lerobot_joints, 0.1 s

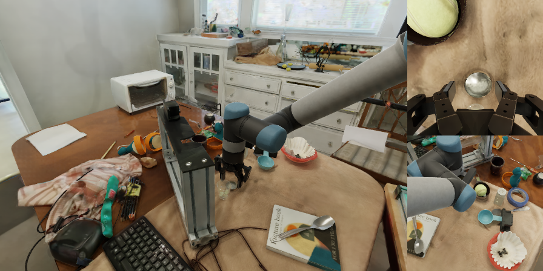R joints -182 -50 95 -135 -90 74, 657 112 31, 0 0 -100, -97 -23 0, 58. Camera 295 576 579, 63 -58 -51, -68 -73 -2
{"j1.pos": -182.0, "j2.pos": -49.7, "j3.pos": 94.7, "j4.pos": -135.4, "j5.pos": -90.0, "j6.pos": 74.4, "grip.pos": 68}

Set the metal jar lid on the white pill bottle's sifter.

{"j1.pos": -182.0, "j2.pos": -48.8, "j3.pos": 95.2, "j4.pos": -136.3, "j5.pos": -89.9, "j6.pos": 74.4, "grip.pos": 21}
